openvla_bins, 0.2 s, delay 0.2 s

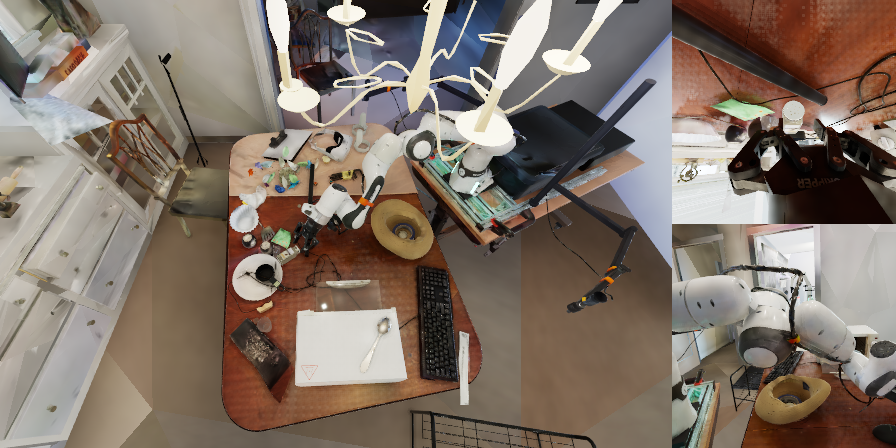R -174 105 1296, -56 75 36, 60 66 -44, 58. Camera 1195, 0 -55 -84

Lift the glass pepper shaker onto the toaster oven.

128 129 128 128 128 128 165
